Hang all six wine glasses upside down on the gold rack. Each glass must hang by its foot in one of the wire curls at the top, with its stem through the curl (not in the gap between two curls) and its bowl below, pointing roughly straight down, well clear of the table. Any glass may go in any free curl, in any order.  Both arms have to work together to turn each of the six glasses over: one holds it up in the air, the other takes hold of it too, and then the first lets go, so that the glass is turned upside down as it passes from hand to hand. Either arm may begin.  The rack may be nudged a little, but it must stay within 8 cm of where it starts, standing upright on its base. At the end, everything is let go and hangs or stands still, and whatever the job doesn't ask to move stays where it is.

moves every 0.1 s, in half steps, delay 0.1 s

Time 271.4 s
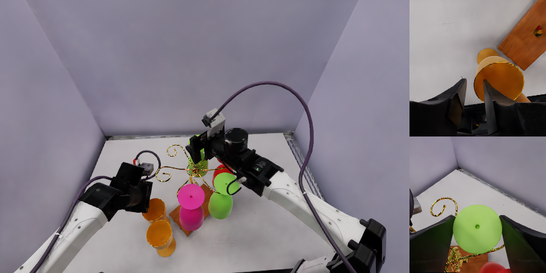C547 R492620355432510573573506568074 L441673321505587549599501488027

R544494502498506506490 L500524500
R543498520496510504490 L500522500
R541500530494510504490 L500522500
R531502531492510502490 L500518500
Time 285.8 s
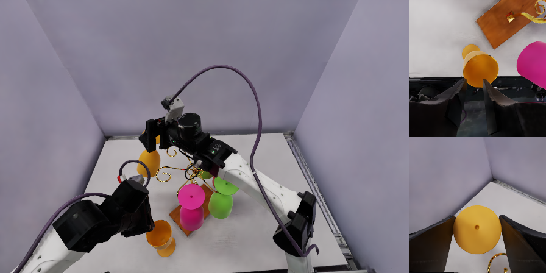C547 R452613356420508559559525577074 L451662298504591542598488518027

R500536492528494461490 L477530479481490525500
R500518496519496477490 L481510487491492514500
R500506496513498487490 L486504491496494510500
R498502494508500492490 L490502496498494506500
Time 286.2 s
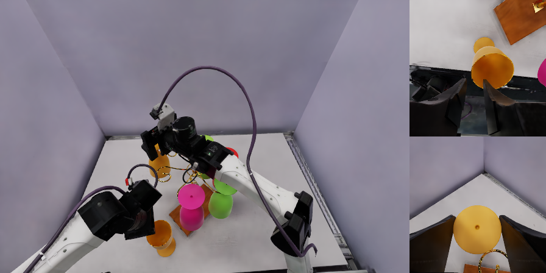C547 R453618356420514558559507580074 L449665296494594535598498521027

R496500494504500494490 L492502498498496506500
R496500494 L494502498498496504500
R496500492 L494502498498496504500
R496500494 L494502498
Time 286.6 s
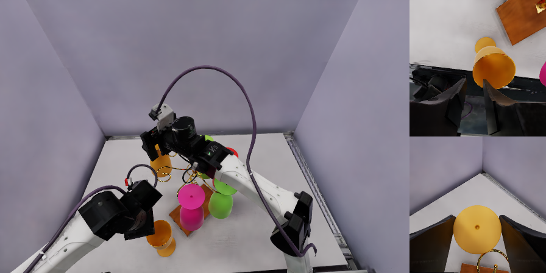C547 R453618356420515558559505581074 L449665296493594534598500522027

R498502496 L496502498
R500500498
hold
hold
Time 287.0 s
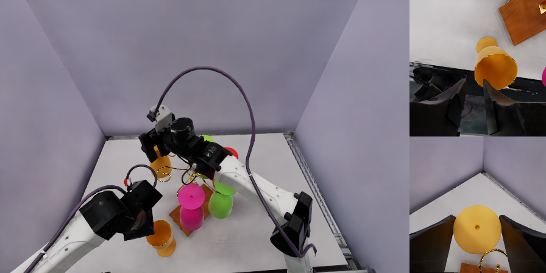C547 R452618355420515558559505581074 L448665295492594534597500523027

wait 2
R502498496
R504496492502500504490 L500502500
R513494479502498506490 L500508500
R522492463504496508490 L500514500
R536476450505496512490 L500520500
R547446442509496518490 L500526500
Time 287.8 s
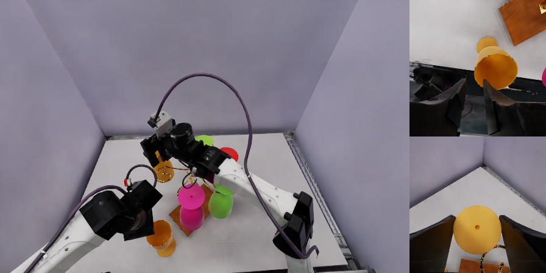C547 R455624352420518557558504581074 L448666295491594534597501523027

R555440444509498520490 L500528500
R554448450509498520490 L500528502
R554460462507500518490 L502526502
R555470472505502516490 L500526502
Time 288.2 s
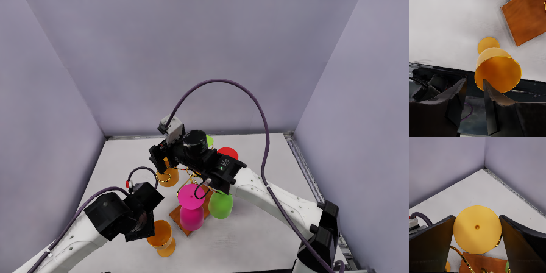C547 R463620345419513557558504582074 L448669295491594533597502523027

R555474484505504514490 L500526502
R556476496503506512490 L500526502
R552476510501508512490 L500526502
R549480524500510510490 L502526502
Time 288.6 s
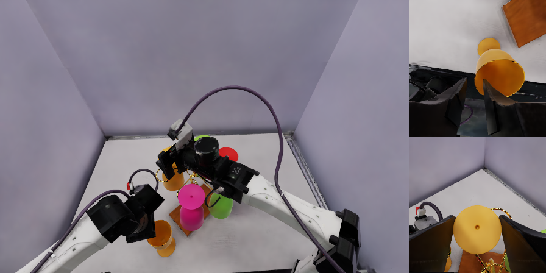C547 R468619342419511558559504581074 L448672295491594533597501523027

R543486534500510508490 L500526502
R534492538498510506490 L500526502502502500500
R522492539498508504490 L500524502
R512492543498508502490 L500522502
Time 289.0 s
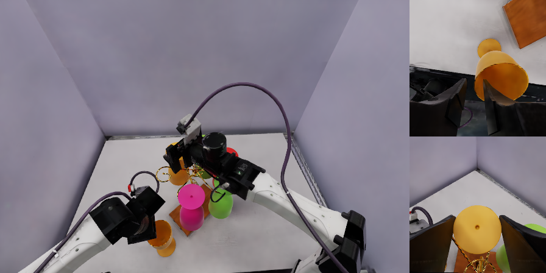C547 R473619348423510562563504578074 L448675295491594533597502523027

R494492542498506502490 L500518502
R482498543496504498490 L500514500
R479506533494502496490 L500512500502502500473
R479508527494500496490 L498510500502502500473
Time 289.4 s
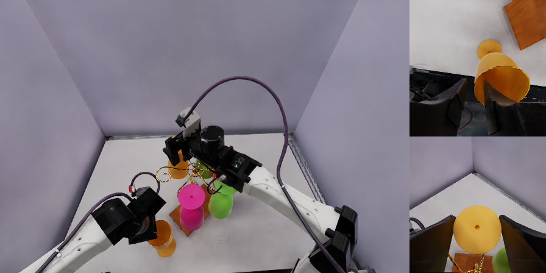C547 R470617354424511564565504576074 L449676296491594534597501523011

R479508515494498496490 L498510500500500500484
R482504509496498496490 L496512498
R482502503496496496490 L496512498
R482504497496496496490 L496512498
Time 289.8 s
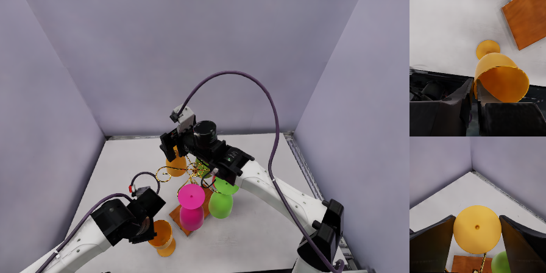C547 R468618356425513564565504576074 L449676296492593535597500523005

R481502487496494496490 L498510498
R481502481496494496490 L498510498
R487500477498494496490 L498502498
R493500480498494496490 L498494498
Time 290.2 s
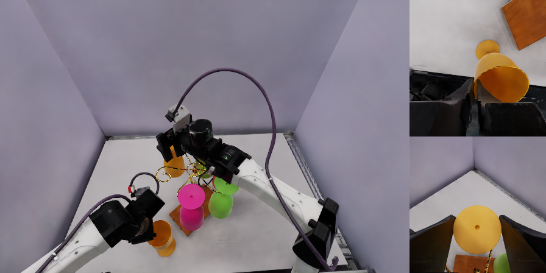C547 R465617354423516562563504577074 L449676296492593535597500523005

R499502484498496496490 L498470498
R503502488 L498444496
R502502490 L498430496
R502504492498498500490 L500424500
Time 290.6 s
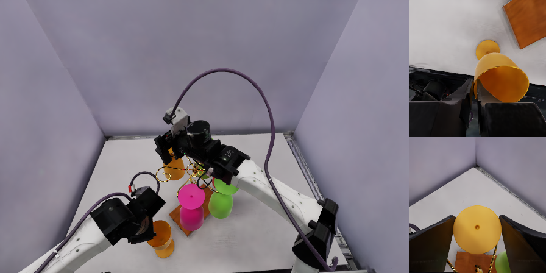C547 R465619353423518561563504578074 L449671296491594533597502523005

R502514492 L496444496
R502522492 L494464494
R502526492 L494478494
R502514492 L498480498
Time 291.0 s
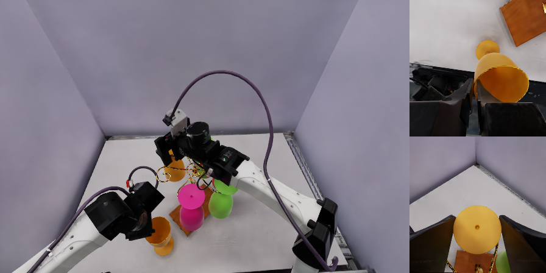C547 R465623353424521561563504578074 L448668295490594533597502523005

R502494492504498506490 L500478500
R504490492504498504490 L502480502
R504490490 L502488500
R506490490 L500496500
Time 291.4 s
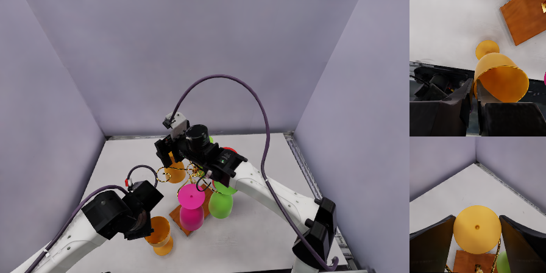C547 R464624354423520561563504578074 L448666295491594533597501523005

R506490490
R506490490
R504490490
R504492492
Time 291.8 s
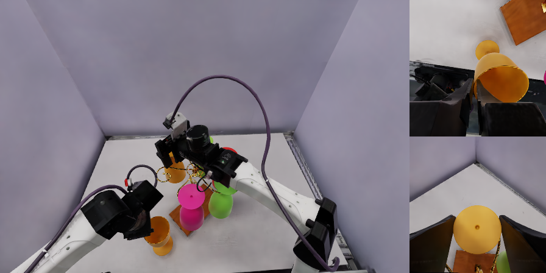C547 R465623353423519561563503578074 L448666295491594533597502523005

R502492494
R500494496
R498494500
R498494500
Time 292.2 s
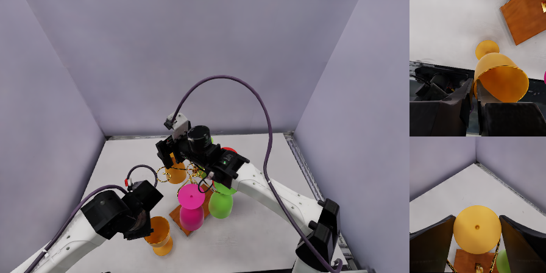C547 R465623352423519561563503578074 L448666295491594533597502522005

R498496500
R498494500
R498496500
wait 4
R500498500500500502514
R500498500500500502506
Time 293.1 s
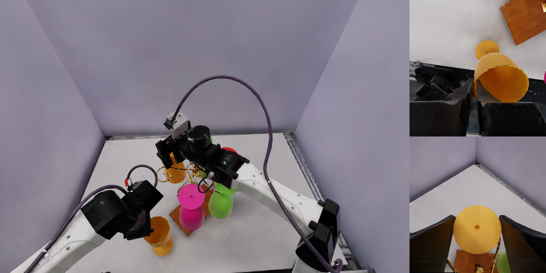C547 R465623352423518561563503578074 L448666295491594533597502522005

R500498500500500500505
hold
R502506500
R502506500
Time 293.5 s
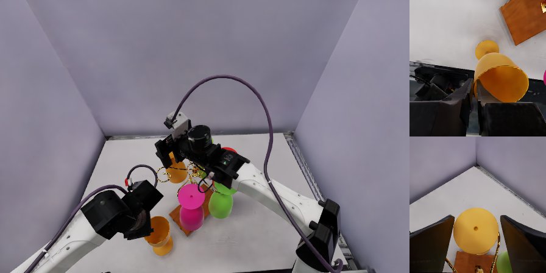C547 R465622353423517561563503578078 L448666295491594533597502522005

R502506500
R502506500
R502500500
R502492500
R502474500
R502454500
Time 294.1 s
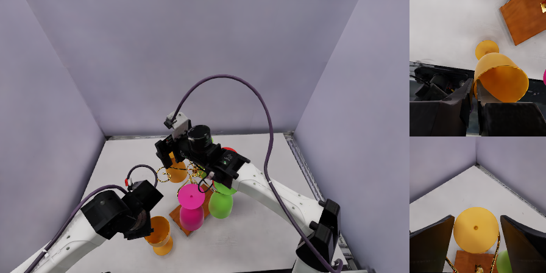C547 R465620352423518561563503578078 L448666295491594533597502522005

R504452502496500504500 L494488506510504500496
R504470506492498506500 L487478513518508501496
R511496513482496509500 L469448531542514502496
R523502517471494517500 L452424546560518507496
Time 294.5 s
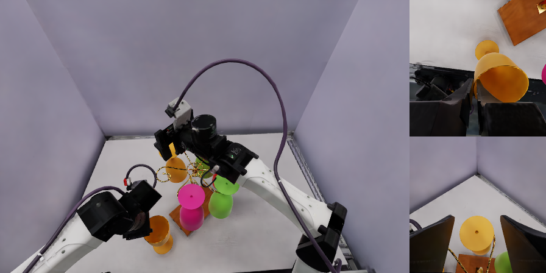C547 R466609351421512560561505579078 L447663296494592540598499519005

R533492519463492528500 L435400561577516513496
R543476520458492536500 L429388571585512520496
R544466508454490544500 L430378581587502526496
R542462498450488548500 L434374585589494528496
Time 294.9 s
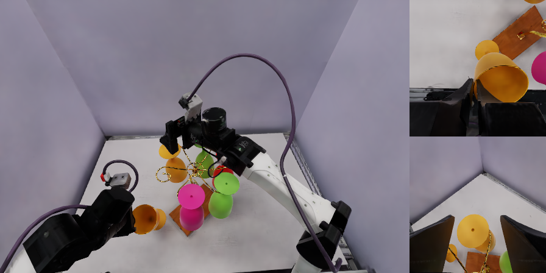C547 R473606355418510557557530576078 L436645305496564577599494510005

R540468494444484550500 L446370590585484524496
R538474498440484549500 L456366588583478516496
R536482500436482547500 L476360585582478504496
R534488497434482545500 L490358582580480496496
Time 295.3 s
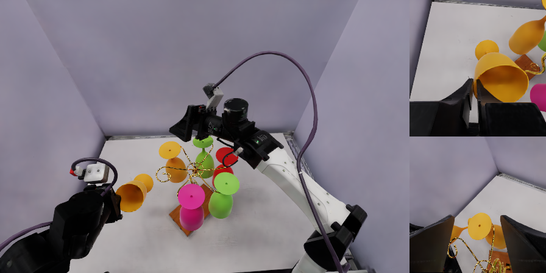C547 R480601356415505552545557569078 L430629315488534593599497514005

R534488496432480543500 L519360577577492487496
R538484494432478543500 L537360572573502481496
R542480494430478543500 L571368561569520481496
R546480494428476541500 L598376556567536485496
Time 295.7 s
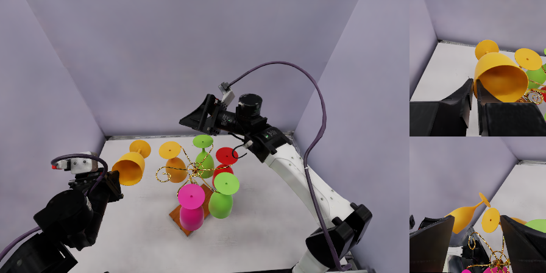C547 R487599357411503545527583549078 L433611324487503599598486513005

R548482492426476539500 L632396548562554499496
R548484490424474537500 L656410539558566509496
R544490492429476531500 L657424525553566516496
R540494492435476527500 L648432513551562518496
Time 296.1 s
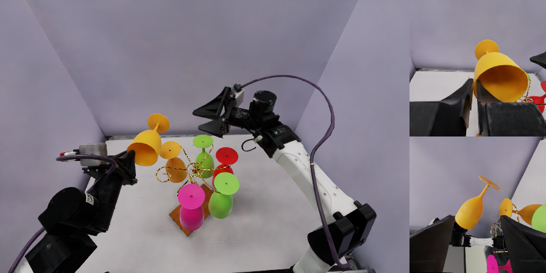C547 R495595357407500536506598516078 L453599333514478596598489483005

R528496493451480520500 L612446503541548516496
R520504497463486512500 L582456494534536509496
R512506501476490507500 L550468490524524505496
R508510506484494503500 L534480492516518503496
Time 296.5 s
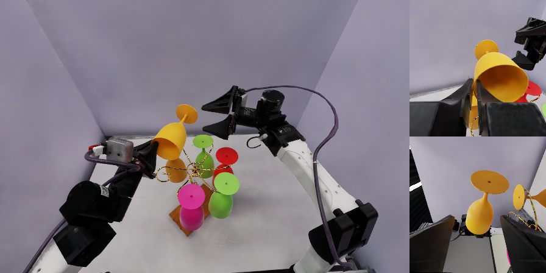C547 R498593355404498529498600501078 L464595335530469590595499468005

R506514510490498502500 L522484491512512501496
R505516514492500502500 L518490493510510498496
R505516514494500500500 L516492495508508498496
R505518514494500500500 L514494495506508498496
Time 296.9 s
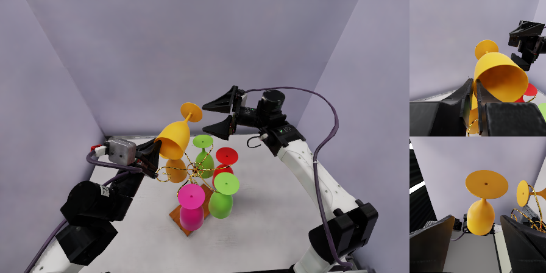C547 R498593354404497528497600500078 L465594334532467589594500466005

R505518514494502500500 L512498497504506498496
R503518514494502500500 L510500498
R500514510 L508502500
R498506506 L504502500
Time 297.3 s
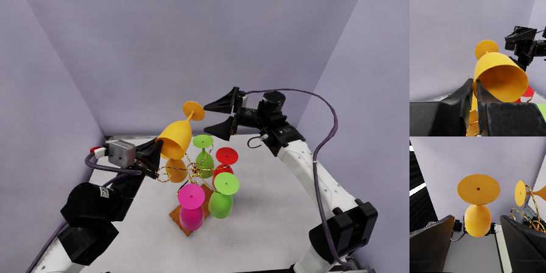C547 R499594356404498529497600497078 L467593333534464587593500463005

R498504506
R498506506 L500504502
R498506506 L500504502
R498506504 L500504502
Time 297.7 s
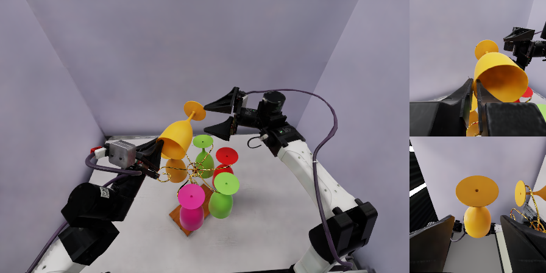C547 R499594356404498529497600497078 L467593334534464587593500463005

R498504504
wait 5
R504496504
R508494508
R508494508 L504502498
